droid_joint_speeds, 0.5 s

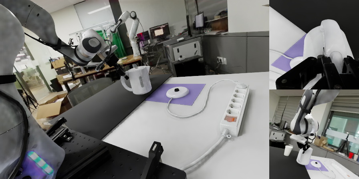R joints 72 48 -50 -118 28 153 59, 599 159 172, 24 -31 -92, 77 63 -1, 19. Camera -4 -418 382, 70 63 -34, 56 -78 -28

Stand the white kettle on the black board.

[0.05, 0.20, -0.02, 0.39, 0.00, -0.47, 0.58, 1.00]
